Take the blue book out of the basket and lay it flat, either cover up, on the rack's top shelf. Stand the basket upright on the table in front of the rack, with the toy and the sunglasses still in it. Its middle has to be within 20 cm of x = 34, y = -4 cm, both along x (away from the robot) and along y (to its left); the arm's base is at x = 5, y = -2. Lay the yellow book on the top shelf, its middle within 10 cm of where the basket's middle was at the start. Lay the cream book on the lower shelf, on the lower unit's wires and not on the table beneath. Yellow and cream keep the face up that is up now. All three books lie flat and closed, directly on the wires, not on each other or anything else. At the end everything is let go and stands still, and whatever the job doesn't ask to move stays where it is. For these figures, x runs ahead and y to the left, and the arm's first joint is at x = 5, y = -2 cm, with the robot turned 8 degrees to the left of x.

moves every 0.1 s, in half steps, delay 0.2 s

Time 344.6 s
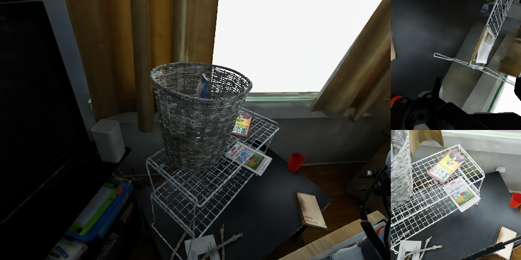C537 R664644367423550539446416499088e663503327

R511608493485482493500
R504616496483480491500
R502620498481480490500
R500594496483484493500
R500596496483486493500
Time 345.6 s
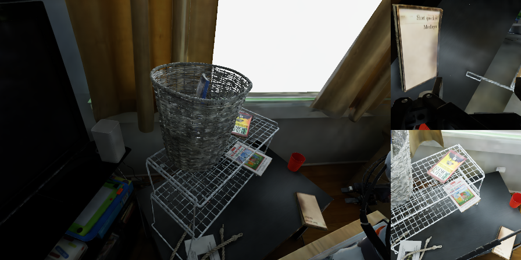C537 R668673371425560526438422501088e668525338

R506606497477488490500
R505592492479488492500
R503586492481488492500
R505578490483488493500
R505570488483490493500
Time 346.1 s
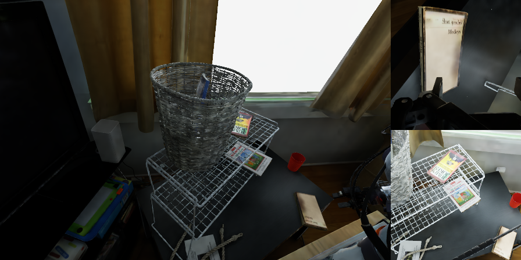C537 R668688374428566518433426504088e667536344

R505562488482490495500
R503554486484492495500
R503548484484492495500
R503544484486492495500
R504540482486492495500
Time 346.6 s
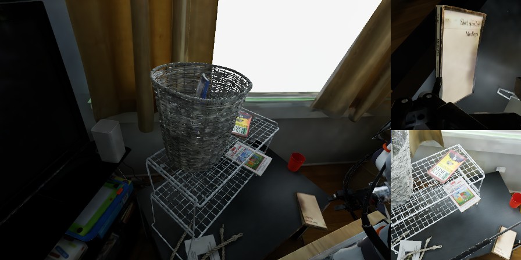C537 R669696375429569514431428505088e666543346

R502538482486492497500
R502538482486492497500
R502534482486492497500
R500528480486492497500
R500524480488492497500
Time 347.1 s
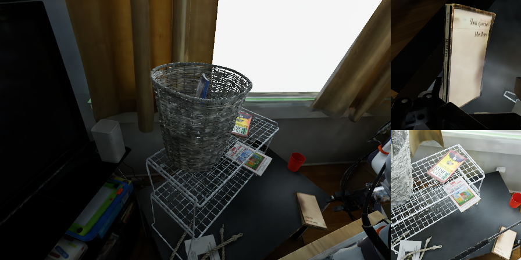C537 R669700376430570513430429506088e665546347

R500520478488494497500
R500518478488494497500
R500518478488494497500
R500516480490494499500
R501512486494496499500
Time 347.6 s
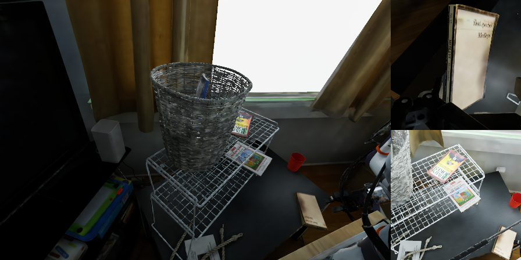C537 R669701375430571511429430506088e665547347

R501506492
R502502496
hold
R502496500
R500494500
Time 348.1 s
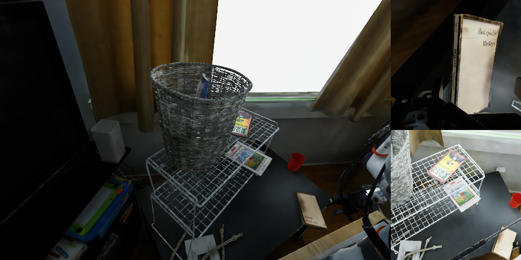C537 R669703373431572507428431507088e664549348

R498494500
R496494500
R496494500
R496494500
R496494500
R496496500
R498496500
R498496500
hold
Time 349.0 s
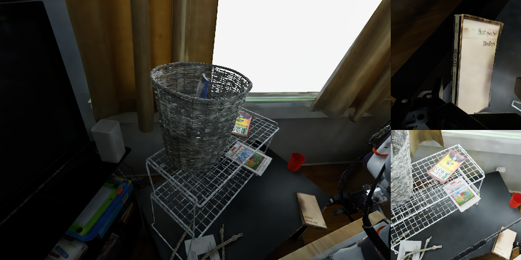C537 R669703373431572507429430507088e665550348

hold
R491518487503504512500
R480538472504510526500
R477556464505512533500
R479572462507514535500
R480570478508510527500
R480562496508506521500
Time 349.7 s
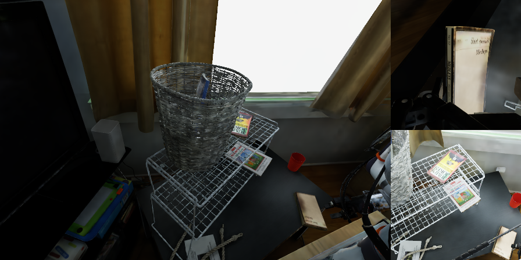C537 R666705369423563510437423510088e667554345

R481550510507502513500
R480540518505498508500
R488528519504498504460
R495520516504498502460
R499516512502498500460
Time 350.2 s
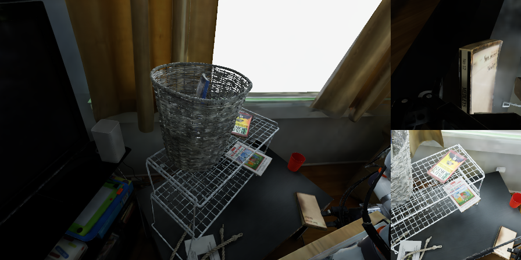C537 R662713366417554515447416511087e671567339

R501512508502500500462
R499512506500500500473
R498512506500500500483
R498512506500500502493
R498508504
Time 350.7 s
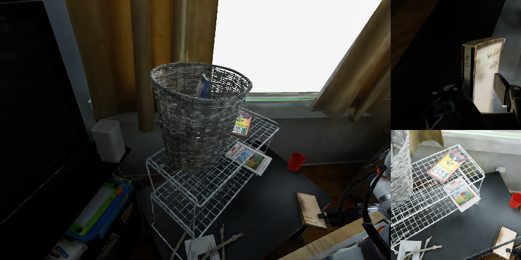C537 R661714367417553515448415510038e670569339

R500504504
hold
hold
hold
hold
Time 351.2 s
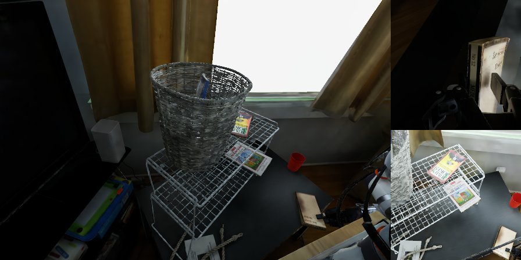C537 R661715367416553515448415510038e670571338

hold
R498492500500500500462
R496484500500500500462
R496476500500500500464
R496470500500500498471
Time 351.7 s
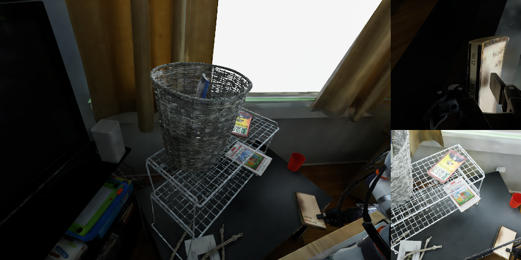C537 R661715367416552515449415510032e670571338

R496466500500500496472
R494464499500500496473
R490450503500498496474e507434511
R485440507500498496475e505422514
R481422514500500496476
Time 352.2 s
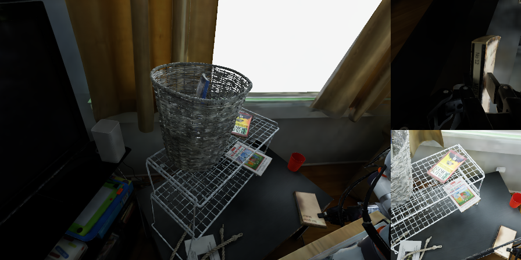C537 R661711368415551515450414510024e671567338

R478410520499500494478
R483428515499500494480
R486450505497500492482
R486472495497500492482
R487486489497500494482
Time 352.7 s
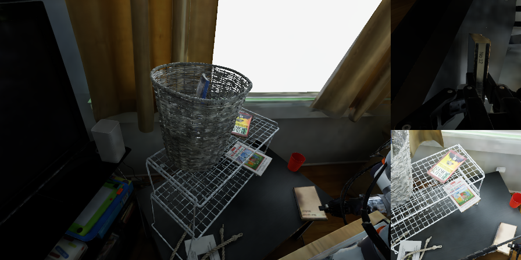C537 R659700372415550516451413508018e672558340

R487492489497500494490
R491492493499500494490
R492492495
R492490497
R494494499
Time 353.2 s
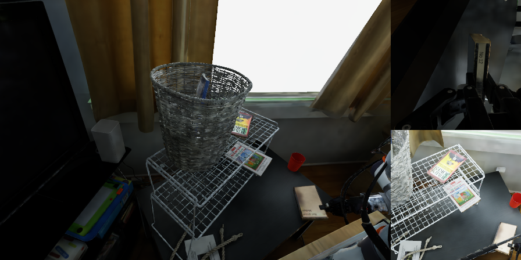C537 R659698371416552515449415510018e671553341

R496498500
hold
R502504500
R502506498
R504504498
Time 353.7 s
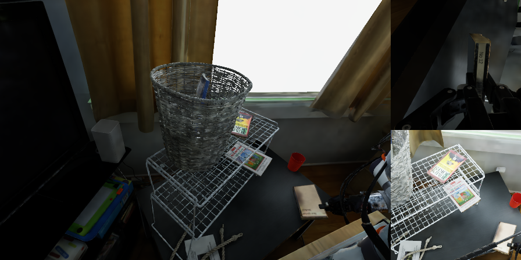C537 R657697371416553515448415510018e671551342

R504504498
R502504500
R500504500
R500504502
hold
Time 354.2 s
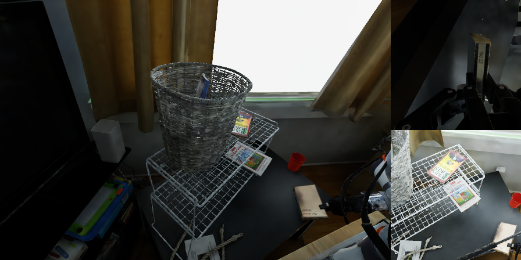C537 R658697371417553515448415509018e671550342

R498456500498498504490
R498410498496498506490
R496364496495496508490
R495328494493496509490
R493358489491496507490
R487352483489496507490
R482350476487494507490
R470344471485494509490
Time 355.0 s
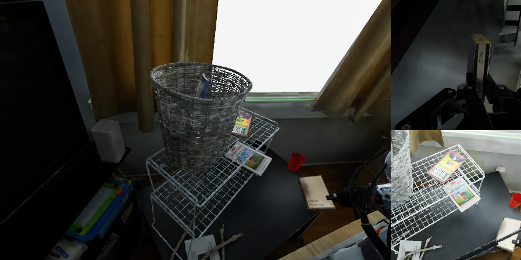C537 R659677373415550516450414508018e669535341

R466338471485496507490
R453346468488496505490
R441356463490496505490
R421376457490498503490
R408392452492500501490
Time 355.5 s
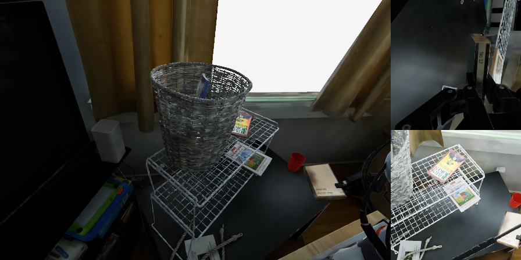C537 R656656372413548514453412510018e664518339

R398414451492500499490
R398434453494502496490
R409452462497504494490
R409466466501504492490
R406474468503504492490
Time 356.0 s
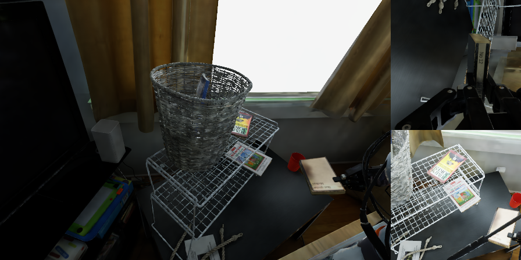C537 R641641366412546513455411511018e655502334

R400480468505504490490
R426484476503504492490
R424484476503504492490
R424484476503504492490
R412486473505504490490
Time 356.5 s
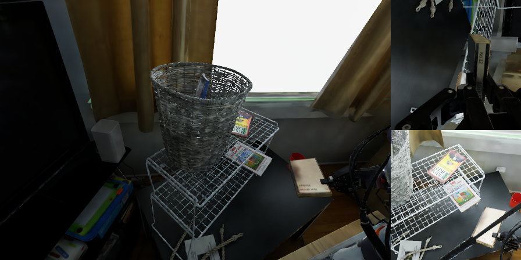C537 R624639360414548517453412511018e647493331

R430486476505502492490
R420486473503502492490
R403488460
R386490450498506498490
R500500500500500500490
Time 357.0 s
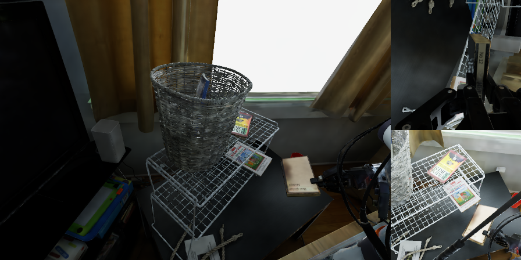C537 R615638361417552521448415506018e643489330

R500500500500500500490
R533498517
R527498512
R514498501
R508498497
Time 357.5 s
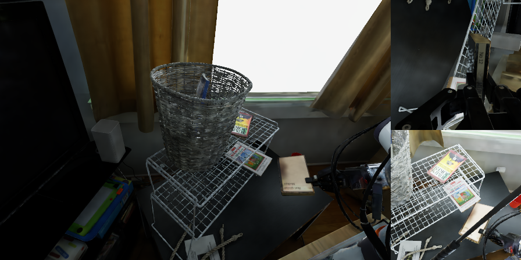C537 R612638362417551523449414506018e641488330

R506498495
R506498495
R506498497
R504498498
hold
hold
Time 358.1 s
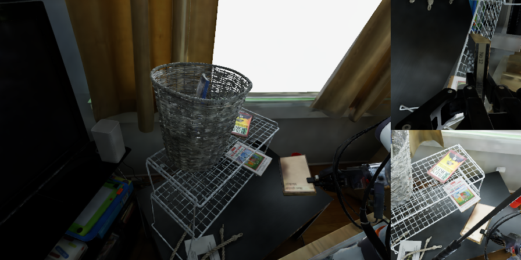C537 R614638362417552523448415506018e642488330

hold
hold
hold
hold
hold
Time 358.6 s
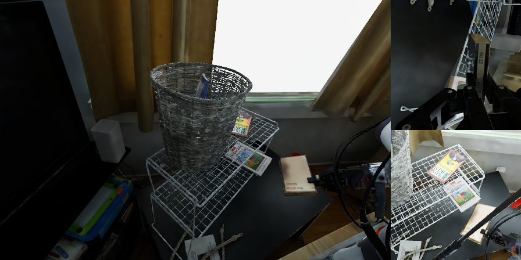C537 R614638361417552522448415507018e642488330

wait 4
R498498502e498500500
R490500499502502500490e496498502
R488502499e494498503
R488502499e494498503
R490502499
R490502501
R492502501
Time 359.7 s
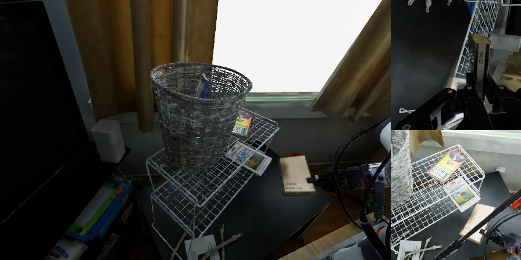C537 R613638361417551522450414507017e642489330

R492502501
R492502501
R494502501
R496502500
hold
hold
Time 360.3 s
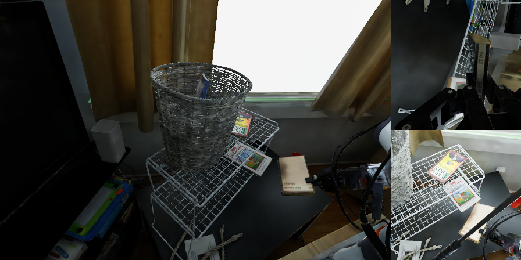C537 R612638361417550523450414507017e642489330

R506500499
R506500499
R506500499
R504500498
hold
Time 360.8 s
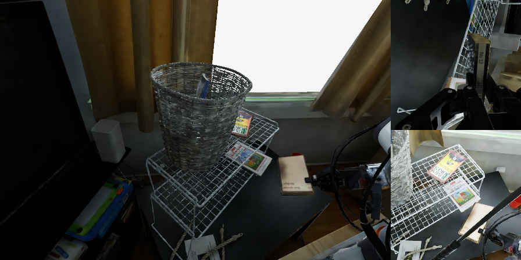C537 R611638361417550523450414506017e641489330

hold
R480480502496500496490
R459460505494500496490
R433450506492500495490
R415448507490500495490
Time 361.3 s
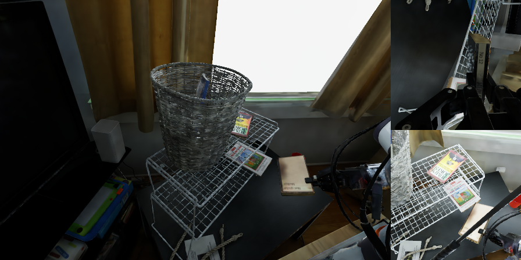C537 R611638361417551523449414506017e640488330

R429460504490500497490
R426476500490500499490
R422490497492500501490
R414500499492500503490
R406508498492498503490
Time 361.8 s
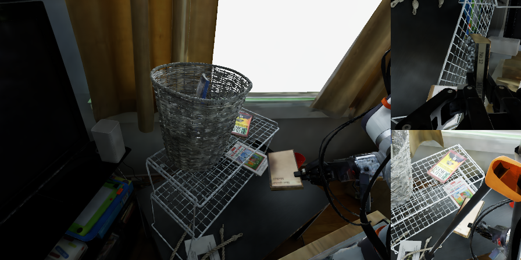C537 R598631362418553521447415507017e631482326

R402514500494498503490
R403518504494498503490
R403526506496498504490
R403532508
R405538510
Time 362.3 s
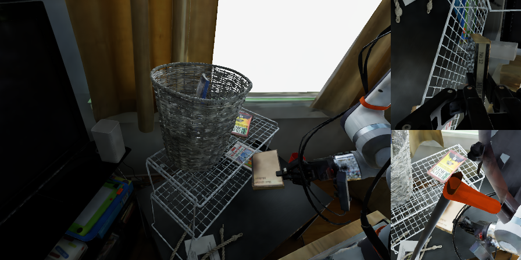C537 R581632362417552519449415510017e625481328

R405546512498498504490
R406550520
R406554524
R403558528
R403560528499498506490
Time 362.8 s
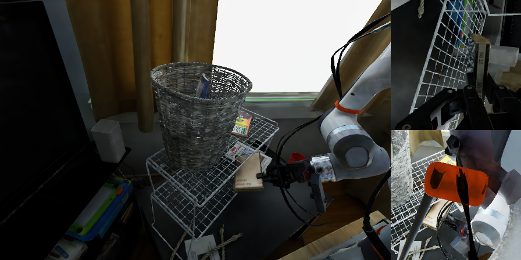C537 R565637363417552518449415510017e619485335

R407558526499498506490
R428550524
R442550523
R454550522
R460548521
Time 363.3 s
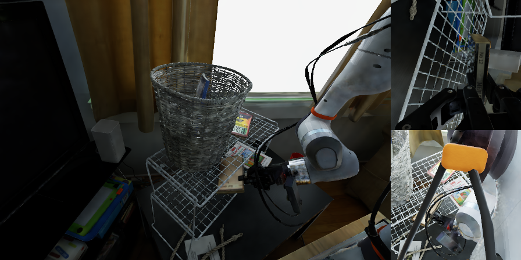C537 R550645365416551517450414509017e616494346

R462544517
R465540515
R467534515
R469530515
R469528513
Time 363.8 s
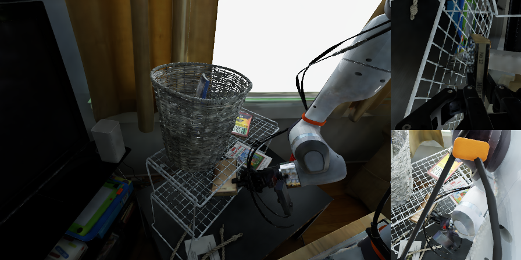C537 R546651366416551517450414509017e615500351

R469526513
R471524512
R475520512
R479516510
R481512510
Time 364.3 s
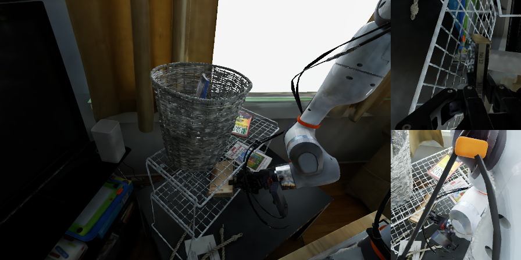C537 R544654367416551517450414509017e614503354

R483510511
R483508511
R483508511
R485508509
R490506505
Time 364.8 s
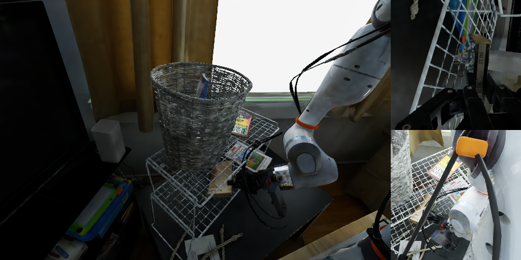C537 R542654368416551517450414509017e614505355

R496504504
hold
R504498502
R506496501
R506496501
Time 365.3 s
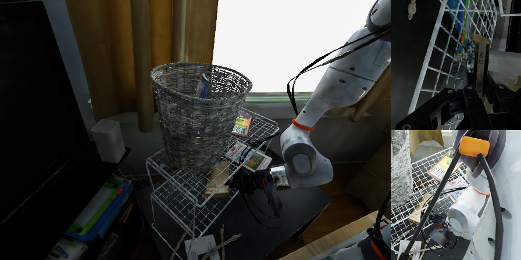C537 R541656368415550517451414510017e614507356

R504496500
R502496498
R500496496
R500496496
R501496494
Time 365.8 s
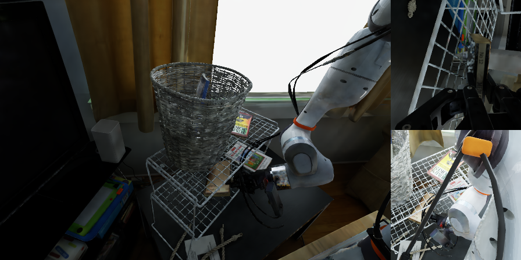C537 R541656369415550517451413510017e614507356

R500498496
R500498496
hold
hold
hold
hold
